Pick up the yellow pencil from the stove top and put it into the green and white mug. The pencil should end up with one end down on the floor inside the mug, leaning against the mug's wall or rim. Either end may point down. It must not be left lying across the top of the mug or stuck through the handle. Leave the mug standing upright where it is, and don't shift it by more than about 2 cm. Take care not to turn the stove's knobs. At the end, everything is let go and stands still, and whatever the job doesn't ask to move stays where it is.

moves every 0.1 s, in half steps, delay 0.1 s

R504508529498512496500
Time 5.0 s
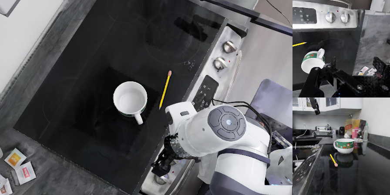C575 R512724267468595493458479412088e642624252

R509514559497524495500
R512518573496530493500
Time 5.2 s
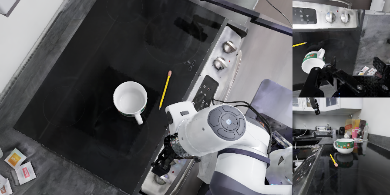C575 R512724269469595493455479413088e642624252

R513524588497536490500
R515528592497538490500
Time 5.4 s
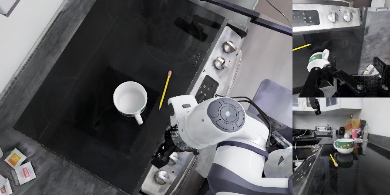C575 R513726273469595494449478417088e641624252

R511526585497536490500
R511528587497538490500
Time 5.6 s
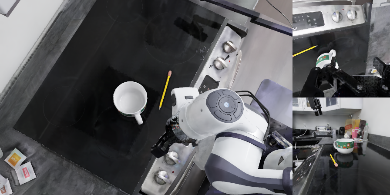C575 R515728281472596496440479423088e638624252

R508528591497540490500
R504526584497538490500
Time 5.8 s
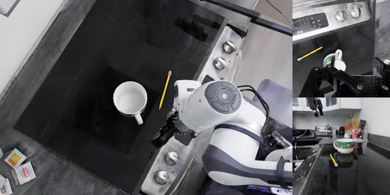C575 R516730287474596497432480429088e636623252

R503532587497538490500
R503536589497540490500
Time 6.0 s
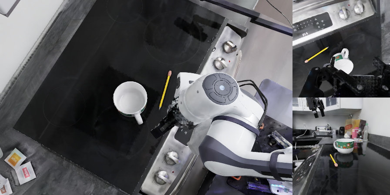C575 R517733293476597499426481436088e633623253

R502534585498536492500
R502540588498538492500
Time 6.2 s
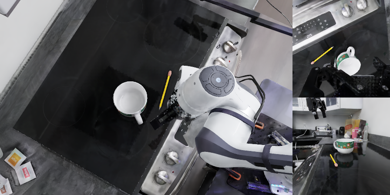C575 R517735297478598499421482441088e630622254

R502544588497540490500
R501542581498538492500
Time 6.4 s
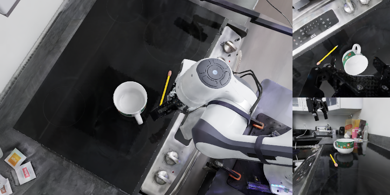C575 R518738304481598501414483451088e626622256

R499548582498538492500
R500552584498540492500
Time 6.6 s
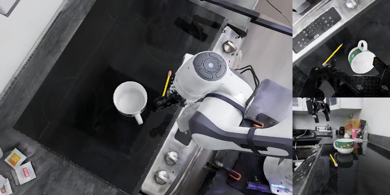C575 R519742309483599501410485459088e622622259

R500550577498536492500
R500558577498538492500
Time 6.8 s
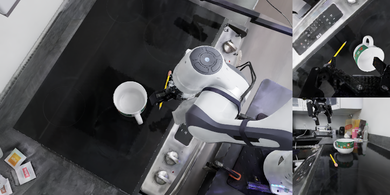C575 R519744313485599502407486466088e619622261

R499562578497540490500
R498560572498536492500
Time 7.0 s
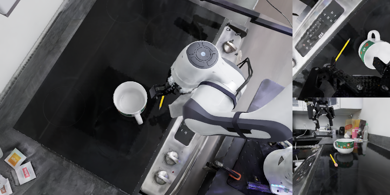C575 R520748318487599502404488474088e615623264

R497566570496538493500
R498574569496540493500
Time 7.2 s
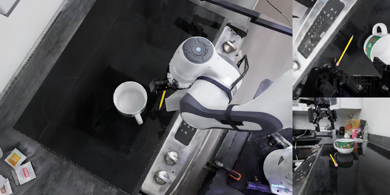C575 R521753323490599502402490483088e611624268

R498570564498538492500
R499576562498538492500
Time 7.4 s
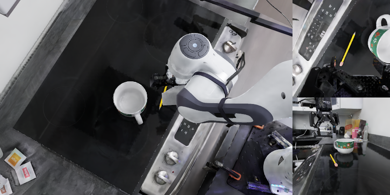C575 R521758327492600501401492493088e607625272

R496576556498538492500
R495574550498536492500
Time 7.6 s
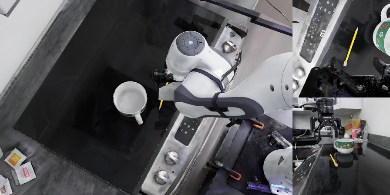C575 R522763331494600501400494502088e603627276

R494554540499526494500
R493548533500520496500
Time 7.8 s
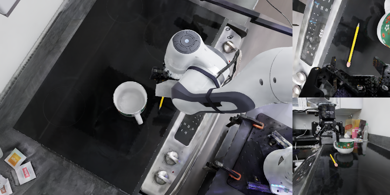C575 R522768333497600500401497510088e599629280

R493540529501518497500
R495536525501516497500
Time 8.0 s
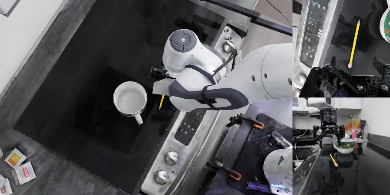C575 R522772335498600500401498515088e596631283

R496532522501514497500
R497528520502512499500
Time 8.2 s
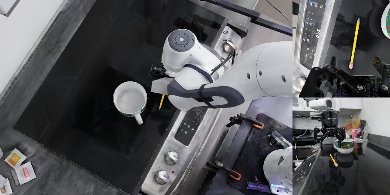C575 R522775336499600499402499519088e594632285

R496524518502510499500
R496522518504510498500
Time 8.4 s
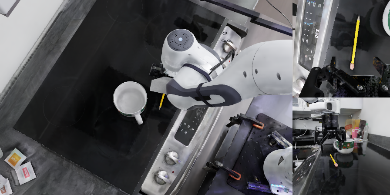C575 R522777337499600499402500521088e593633286

R498522517504510498500
R495522516504510498500
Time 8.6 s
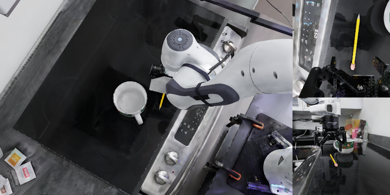C575 R522778338500600499403500523088e592634287

R496516514502508499500
R495512512
